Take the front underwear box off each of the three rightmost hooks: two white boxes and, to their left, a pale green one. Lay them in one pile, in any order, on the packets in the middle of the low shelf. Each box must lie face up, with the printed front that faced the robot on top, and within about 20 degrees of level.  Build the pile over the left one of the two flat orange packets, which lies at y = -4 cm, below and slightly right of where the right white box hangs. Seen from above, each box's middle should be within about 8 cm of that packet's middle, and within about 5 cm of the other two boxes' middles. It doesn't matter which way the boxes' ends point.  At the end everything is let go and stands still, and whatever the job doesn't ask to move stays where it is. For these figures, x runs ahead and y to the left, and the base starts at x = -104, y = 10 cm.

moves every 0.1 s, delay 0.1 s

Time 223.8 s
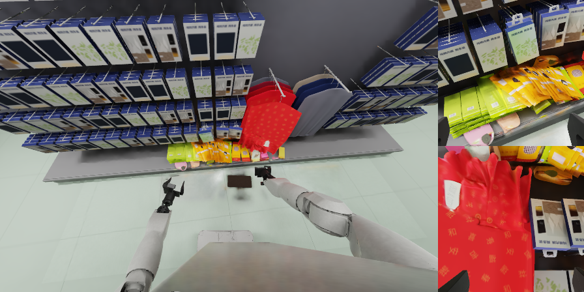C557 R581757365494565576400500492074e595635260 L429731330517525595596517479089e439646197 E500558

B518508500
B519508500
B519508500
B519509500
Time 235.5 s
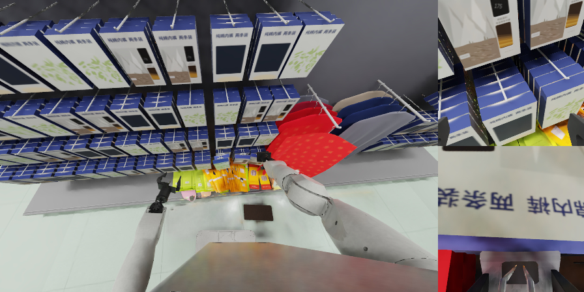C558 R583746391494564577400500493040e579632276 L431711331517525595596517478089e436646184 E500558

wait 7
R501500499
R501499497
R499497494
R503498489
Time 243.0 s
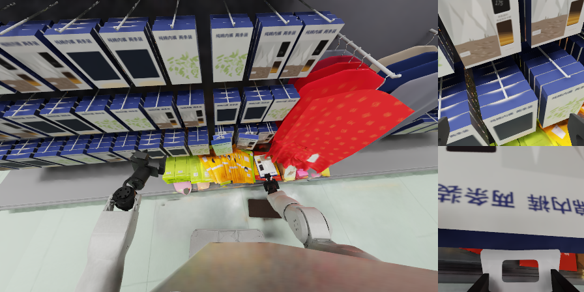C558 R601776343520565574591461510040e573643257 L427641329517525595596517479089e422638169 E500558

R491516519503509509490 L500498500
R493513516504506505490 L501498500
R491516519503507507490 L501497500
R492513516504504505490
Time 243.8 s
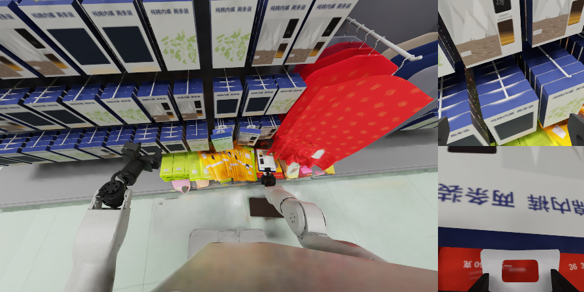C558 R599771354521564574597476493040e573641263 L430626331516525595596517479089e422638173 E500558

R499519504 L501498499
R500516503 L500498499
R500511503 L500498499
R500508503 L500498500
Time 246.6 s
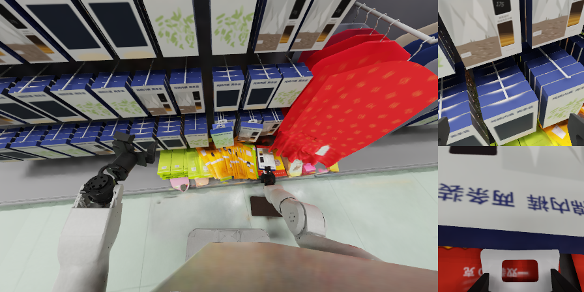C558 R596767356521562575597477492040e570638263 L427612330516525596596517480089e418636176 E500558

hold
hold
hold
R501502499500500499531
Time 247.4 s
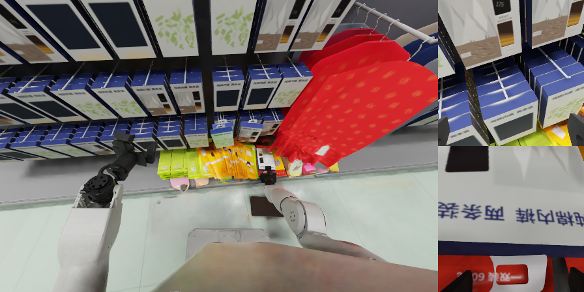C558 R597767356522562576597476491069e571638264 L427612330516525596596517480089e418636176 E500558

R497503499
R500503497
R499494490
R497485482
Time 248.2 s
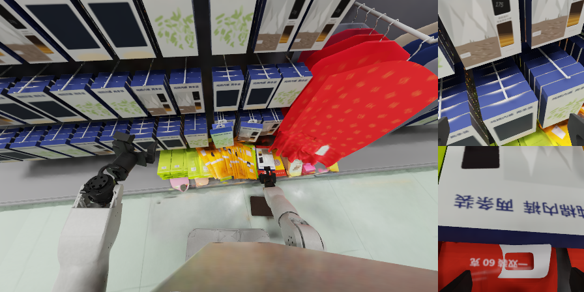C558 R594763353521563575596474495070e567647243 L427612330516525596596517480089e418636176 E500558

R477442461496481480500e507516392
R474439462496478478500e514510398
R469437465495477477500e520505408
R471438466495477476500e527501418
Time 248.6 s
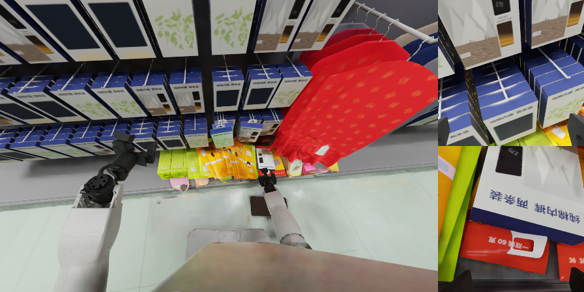C558 R589752347518563575591460511070e568651220 L427612330516525596596517480089e418636176 E500558

R470442470496478477500e530498432
R469448475497479479500e532496447
R473457482497482483500e532495463
R481466487497485486500
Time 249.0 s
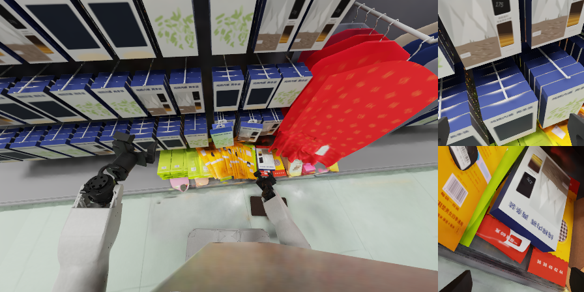C558 R578733337515563576570438537070e577650200 L427612330516525596596517480089e418636176 E500558

R483467494499486486500
R481465496500486486500
R478468496498485487500
R476468496498485487500
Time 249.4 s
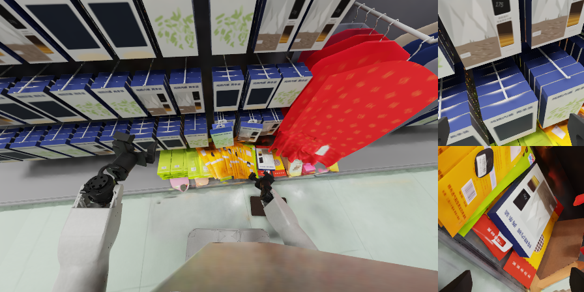C558 R571720334514563577547428551070e589648195 L427612330516525596596517480089e418636176 E500558

R478468497499486486500
R479467498499486486500
R476466501500485487500
R477465502500485487500e526495514
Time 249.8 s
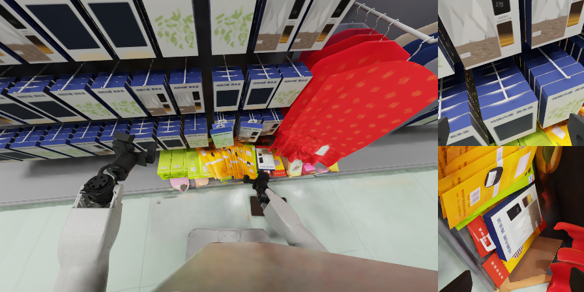C558 R561709332511564576520423561070e600645196 L427612330516525596596517480089e418636176 E500558

R478467502499485487500e521496515
R474468501499486487500
R471468501500485488500
R474466503500485488500
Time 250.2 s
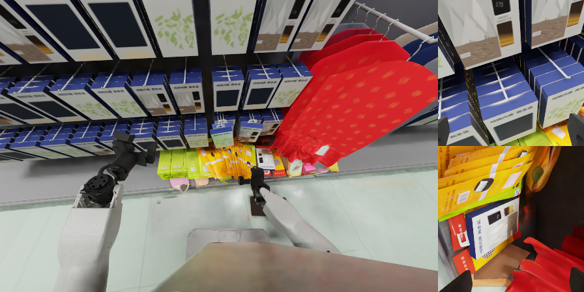C558 R552697332508564577491424564070e609643203 L427612330516525596596517480089e418636176 E500558

R478466505500485487500e511498520
R476466506500485486500e506500520
R471468503500485487500
R465472499499484488500
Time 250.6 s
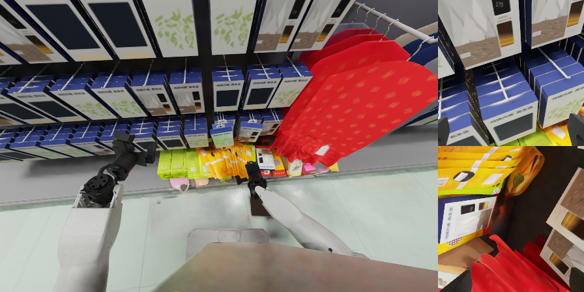C558 R545684334508563577464430561070e614641212 L427612330516525596596517480089e418636176 E500558

R472469505500485488500
R476468508500485487500
R473468508500484487500
R470469506500484487500
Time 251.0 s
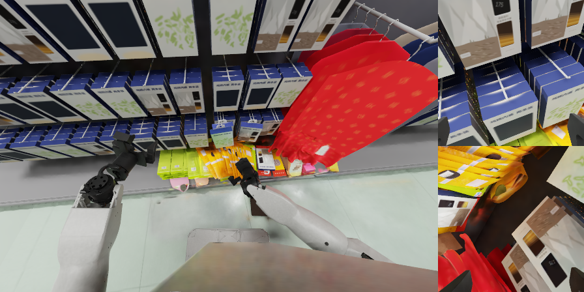C558 R534673335504563577439440552070e615640223 L427612330516525596596517480089e418636176 E500558

R471470506500485487500
R471470507500485487500
R470470509500484488500
R469470509500484488500
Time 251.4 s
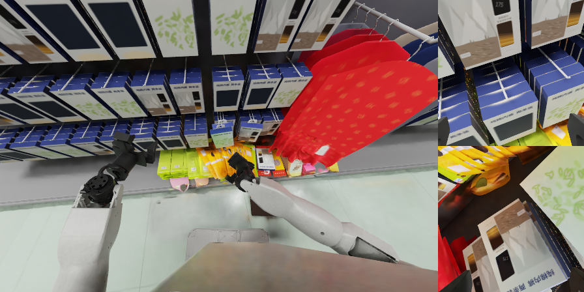C558 R524662338502564577419456539070e614638236 L427612330516525596596517480089e418636176 E500558

R470471510501484487500
R470471511501484487500
R470473513500484487500
R471474515500485487500
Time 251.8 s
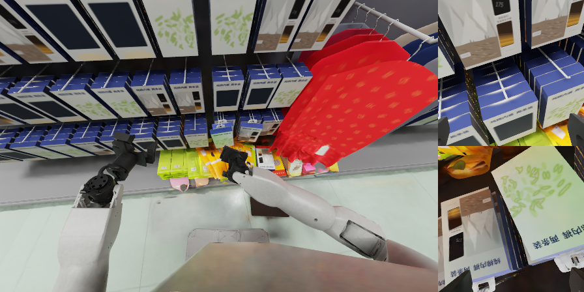C558 R514651343498563578406473520070e610635250 L427612330516525596596517480089e418636176 E500558

R472477518500485487500
R474479520500484487500
R480486523500486489500
R486491524500489492500
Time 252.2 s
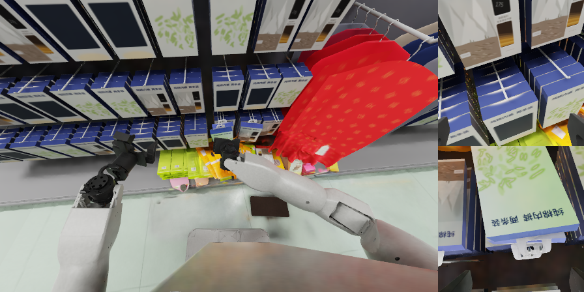C558 R505641351496563577400492501070e604631264 L427612330516525596596517480089e418636176 E500558

R490498519500492494500
R492504512499495496500
R493508507498497499500
R493509505
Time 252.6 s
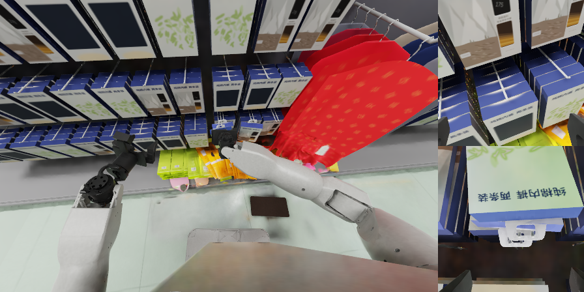C558 R503639361495562578400500494070e602627272 L427612330516525596596517480089e418636176 E500558

R494508504
R494507503
R494506502
R494507501
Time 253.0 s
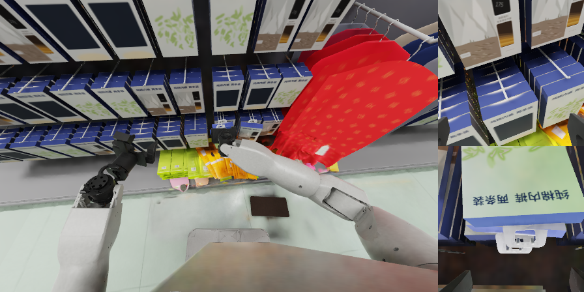C558 R503641364495563578400500493070e601626273 L427612330516525596596517480089e418636176 E500558

R495507502
R495506500
R495505497
R495504495
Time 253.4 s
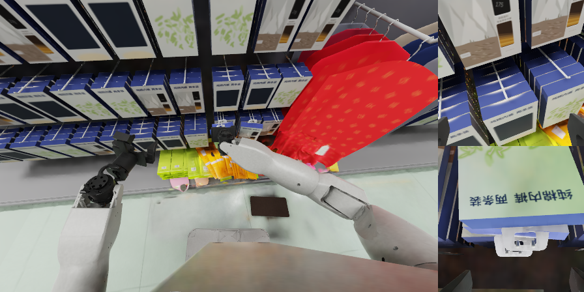C558 R502642366495563577400500493070e601626274 L427612330516525596596517480089e418636176 E500558

R495505495
R495505494
R497503496
R497503497
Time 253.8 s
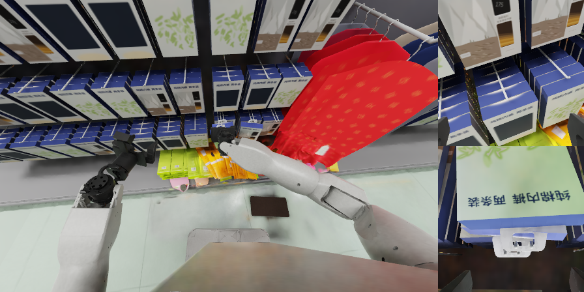C558 R502642366494564577400500493070e601626274 L427612330516525596596517480089e418636176 E500558

R499502499
R499502499
R499502499
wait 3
R499507509
R497512518
R497514524
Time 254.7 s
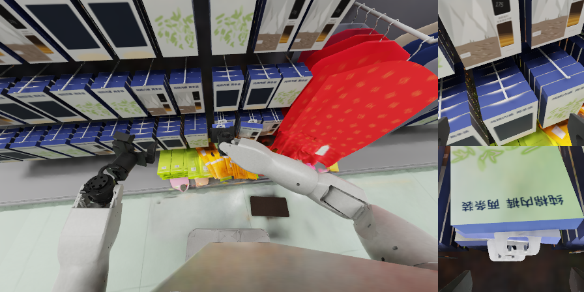C558 R501644367493564576400499491070e600626274 L427612330516525596596517480089e418636176 E500558

R497512522
R498508516
R499506513
R500505512
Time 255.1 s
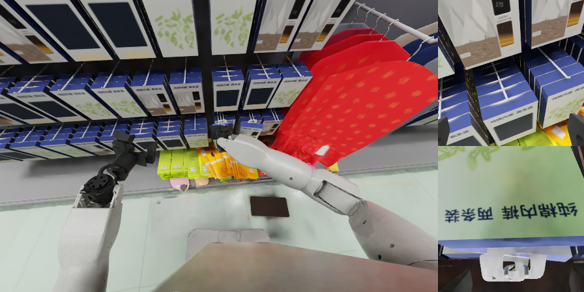C558 R500648374493565576400500491070e597625277 L427612330516525596596517480089e418636176 E500558

R499504512
R500504510
R499504509
R500503506
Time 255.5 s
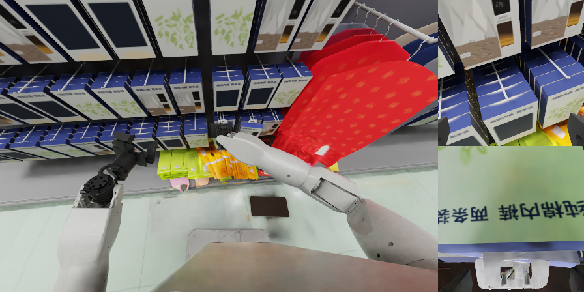C558 R499649378493565576400500491070e595624278 L427612330516525596596517480089e418636176 E500558

R500503507
R500503507
R500503507
R500502504501500499460
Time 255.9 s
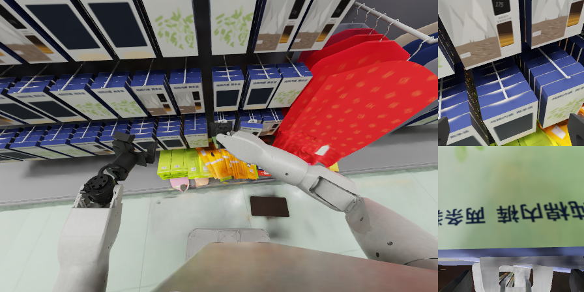C558 R499650380493565576400500491070e594624279 L427612330516525596596517480089e418636176 E500558

R500501502501500499460
R500501501501500500460
R499501501500500501470
R499502501500500500472
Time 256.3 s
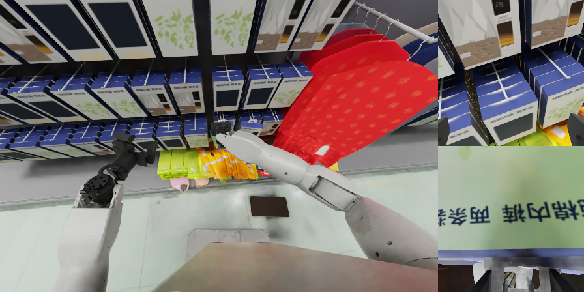C558 R499650381494564576400501491039e594623280 L427612330516525596596517480089e418636176 E500558

R499502500500500500472
R499501500500500501472
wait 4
R499498498
R500496495
R501496489
R501496485
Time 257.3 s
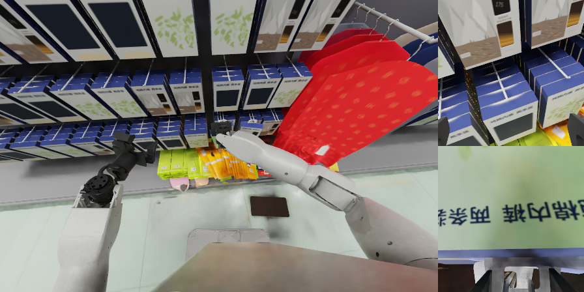C558 R500650380494564577400500492039e595624279 L427612330516525596596517480089e418636176 E500558

R502496476
R502497467
R508502464500503502490
R514508465500507505490
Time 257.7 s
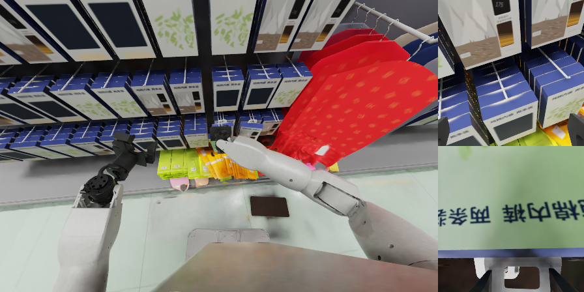C558 R498647369491564576400498490039e597626275 L427612330516525596596517480089e418636176 E500558

R515509478500507504490
R519510480499509506490
R522507478500512510490
R518505482500509508490
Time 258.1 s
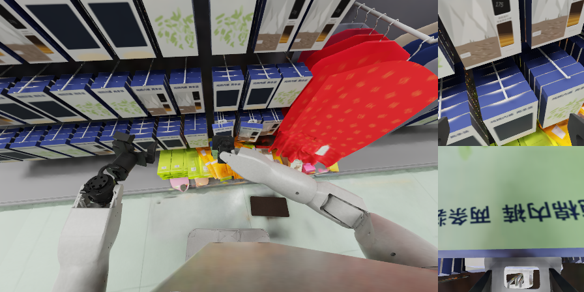C558 R502651359493564576401488501039e601631266 L427612330516525596596517480089e418636176 E500558

R520512479499509507490
R525514477499512510490
R521508483500509508490
R524512482499509507490
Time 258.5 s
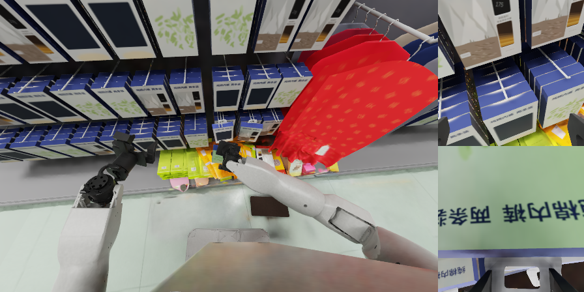C558 R509654351494564576404474514039e606634256 L427612330516525596596517480089e418636176 E500558

R527513480499511511490
R521508484500509509490
R522514482499509507490
R527515481498512510490
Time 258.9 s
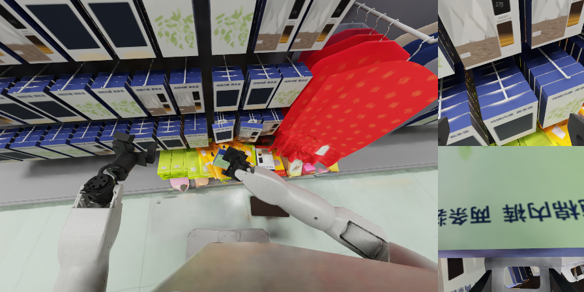C558 R517658344495564577411462526039e611636246 L427612330516525596596517480089e418636176 E500558

R521509486499509508490
R523513483499508508490
R528515483499511511490
R522510487500509508490
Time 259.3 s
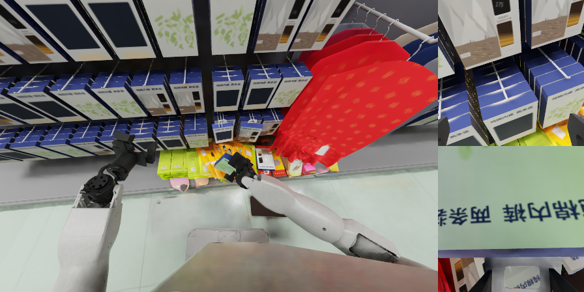C558 R524661339495564577422450537039e616637236 L427612330516525596596517480089e418636176 E500558

R525516483498509507490
R528516483499511511490
R522509488500508508490
R524517485498508507490
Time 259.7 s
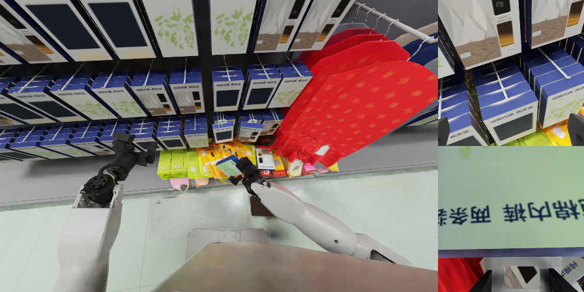C558 R533666333497564577435440547039e620637225 L427612330516525596596517480089e418636176 E500558

R527518485499511511490
R523510491501509508490
R523517485498508507490
R527518485498511511490
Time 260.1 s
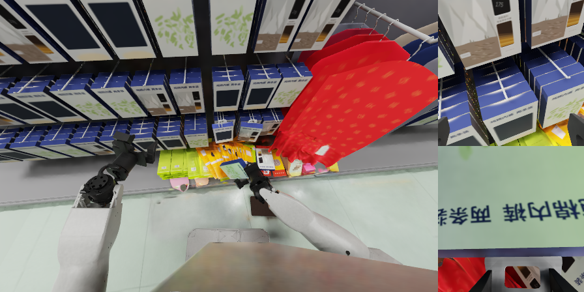C558 R542672328498565576450433555039e624636215 L427612330516525596596517480089e418636176 E500558

R524511491500509507490
R523517487499508507490
R525520487499510511490
R523514491500509508490
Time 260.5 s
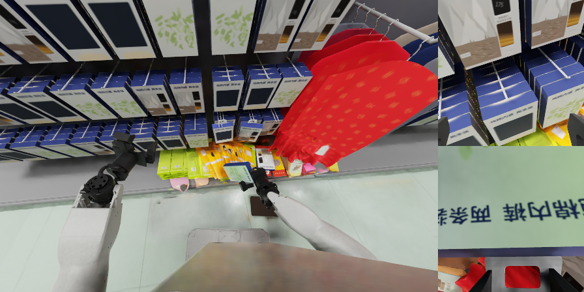C558 R550676325498564577467427560039e626634206 L427612330516525596596517480089e418636176 E500558

R522520487498509508490
R523520488499510511490e488503465
R521514493500508508490e487504470
R519521489498508509490
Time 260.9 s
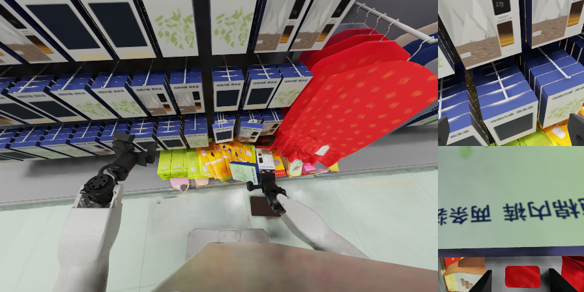C558 R561682323501564577485424563039e625633195 L427612330516525596596517480089e418636176 E500558

R518525488498510513490
R519515494500509508490
R520519494499509508490
R520521495499509512490
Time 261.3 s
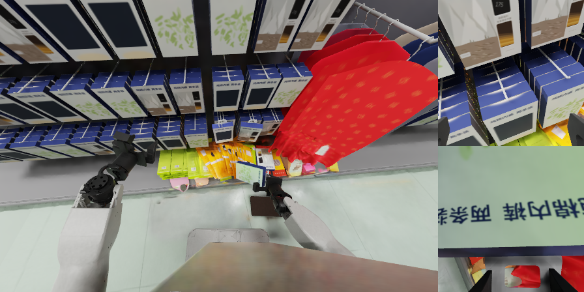C558 R569690319502565576504424565039e620634185 L427612330516525596596517480089e418636176 E500558

R518516497500508508490
R518519496499508508490
R518524497499510512490
R516517500500508509490
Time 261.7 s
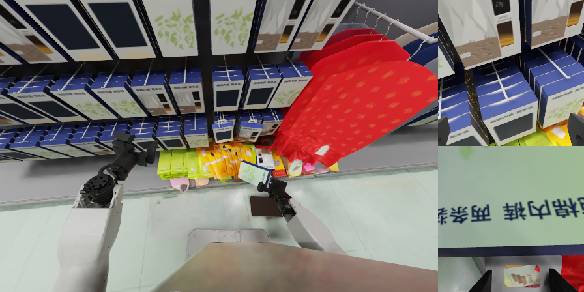C558 R577697318502566575523426564039e615635180 L427612330516525596596517480089e418636176 E500558

R516519501500508509490
R515522504501509513490
R516518504501508509490
R514520504500508509490
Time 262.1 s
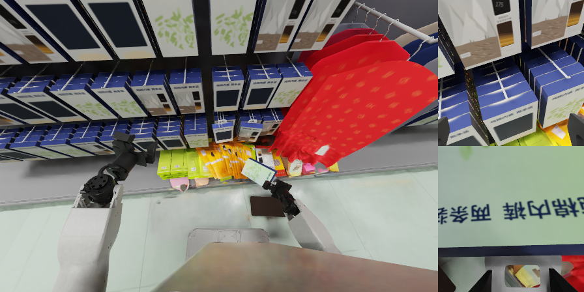C558 R585705319504566575541430559039e607638177 L427612330516525596596517480089e418636176 E500558

R512523508500509512490
R513517508501508509490
R513517512501508509490
R511521515502510512490
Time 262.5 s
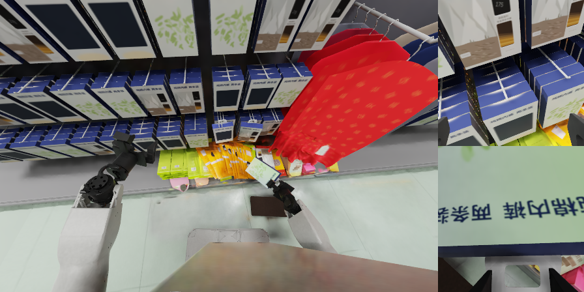C558 R591714320505567574557437553039e600641178 L427612330516525596596517480089e418636176 E500558

R511516514501508509490
R508518516501508509490
R506521520502509513490
R508516518502508509490
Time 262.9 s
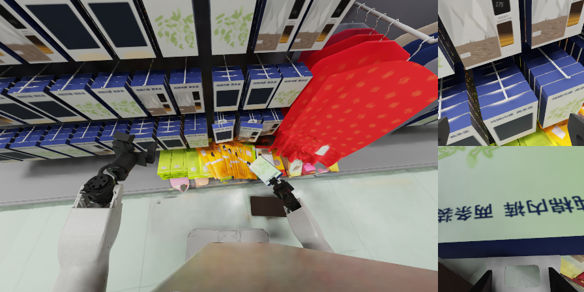C558 R596723324505567574571446545039e593644183 L427612330516525596596517480089e418636176 E500558

R505516519502508509490
R503519524502509512490
R504516521502508510490
R502514524502508509490
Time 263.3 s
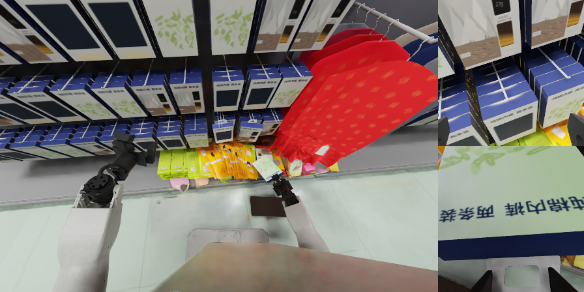C558 R599732329506568573583456534039e585648192 L427612330516525596596517480089e418636176 E500558

R501517528503510512490
R502513523502508509490
R501514525502508509490
R501518528502510511490
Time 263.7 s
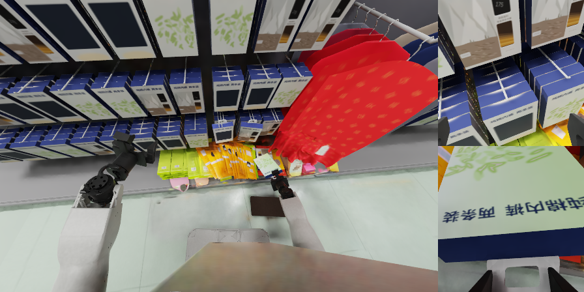C558 R598738337506568574592468522039e578650203 L427612330516525596596517480089e418636176 E500558

R503516521501509509490
R501512526501509508490
R499516530502511511490
R498514523502508509490
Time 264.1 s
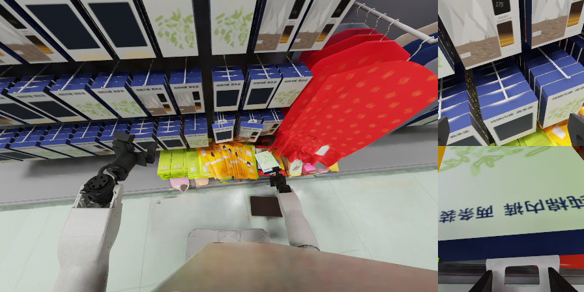C558 R599746345507568573598481509039e574651215 L427612330516525596596517480089e418636176 E500558

R496511526502507508490
R496514527501507508490
R498514523501506507490
R500510517501503503490
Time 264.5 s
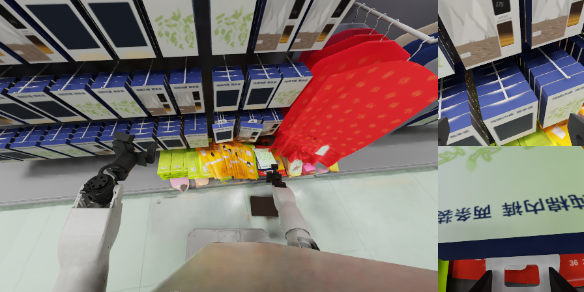C558 R596753353507568573600493498039e569650229 L427612330516525596596517480089e418636176 E500558

R503512509
R503514504e510498516
R504513501e511498513
R507509500
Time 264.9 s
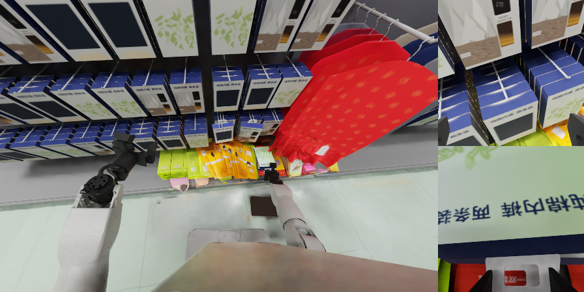C558 R595757357507567574600495495039e570648238 L427612330516525596596517480089e418636176 E500558

R506508499
R505508500
R505509500
R505509500
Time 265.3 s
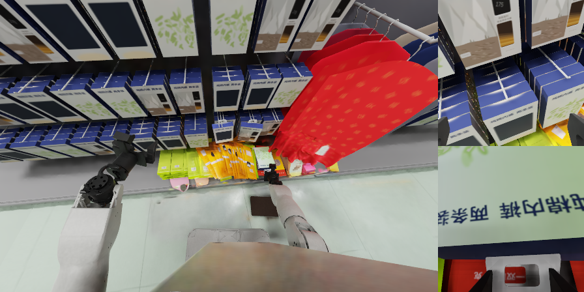C558 R596760356507567574600495495039e571647241 L427612330516525596596517480089e418636176 E500558

R505509500
R506507499
R507505498
R508503498
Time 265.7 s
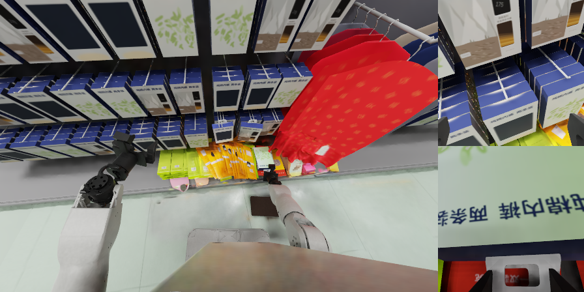C558 R595762357507566575600495495038e571646245 L427612330516525596596517480089e418636176 E500558

R508503498
R508503498
R508503498
R507502498
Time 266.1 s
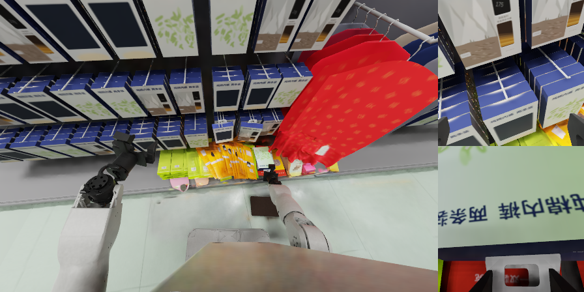C558 R595762357506566574600495496038e572646245 L427612330516525596596517480089e418636176 E500558

R506502498
R506501499
R505501500
R505501500
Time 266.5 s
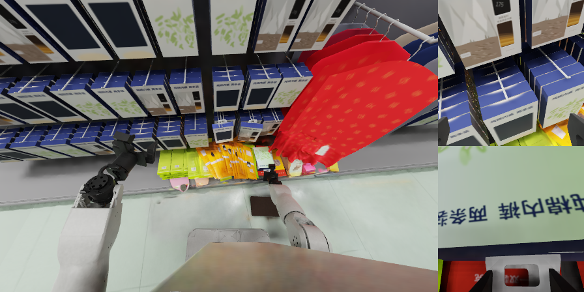C558 R595762357506567574600495496038e572646245 L427612330516525596596517480089e418636176 E500558

R505501500
R505501500
R504501500
R504501499
R504501499
R504501500
R504501500
R504501500
R503501500
R503501500
R503501500
R503501500
R503501500
R503501500
R503501500
R503502499500500500533
R503501500500500500533
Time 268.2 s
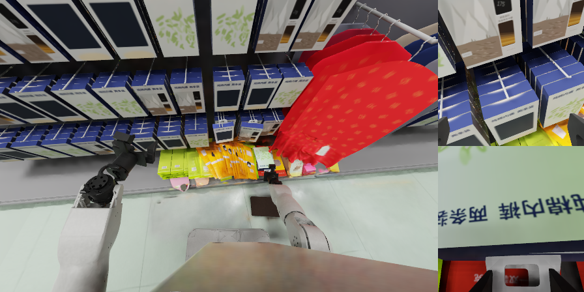C558 R596762357506567574600495496041e572646245 L427612330516525596596517480089e418636176 E500558

R501501500500500500528
R492500502501499502508
R490501502
R491501502
